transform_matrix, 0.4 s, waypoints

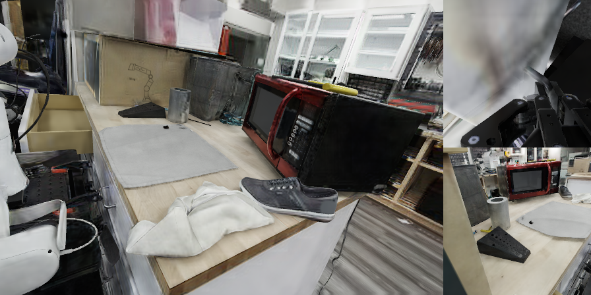R 13 677 -117, 47 68 -56, -78 2 -63, 11. Camera 134 -662 310, 61 70 -37, 78 -60 18
matrix: 0.418 -0.778 0.469 0.013 -0.729 0.021 0.684 0.677 -0.542 -0.628 -0.558 -0.117; gripper: 0.011

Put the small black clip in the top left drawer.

matrix: 0.321 -0.871 0.372 0.010 -0.757 -0.001 0.653 0.647 -0.569 -0.491 -0.660 -0.103; gripper: 0.028
